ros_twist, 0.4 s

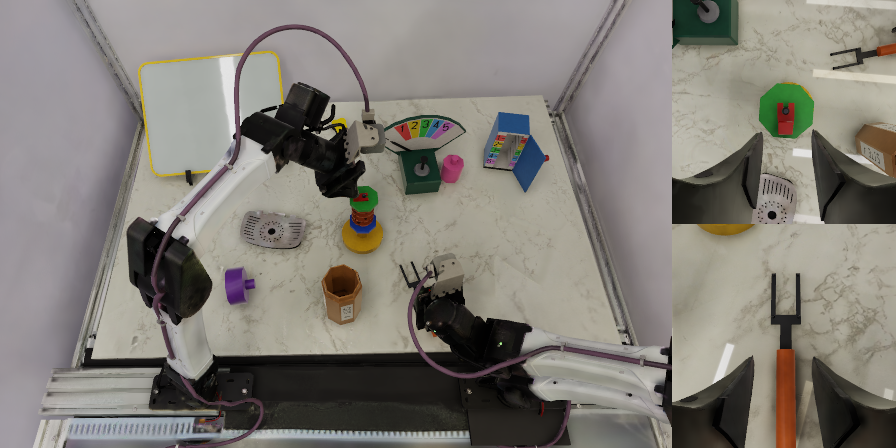R 177 -148 54, 82 26 -50, 30 -95 -1, 46. L 345 0 230, 11 -74 -67, -99 -12 -3, 38. Camera -165 11 963, 50 3 -87, 0 -100 -3

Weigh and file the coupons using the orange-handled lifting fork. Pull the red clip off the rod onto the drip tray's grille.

right_twist: {linear: {x: 0.001, y: 0.000, z: 0.001}, angular: {x: 0.01, y: -0.01, z: -0.01}}
right_gripper: {position: 0.045}
left_twist: {linear: {x: 0.000, y: 0.000, z: 0.001}, angular: {x: 0.00, y: -0.01, z: 0.00}}
left_gripper: {position: 0.038}
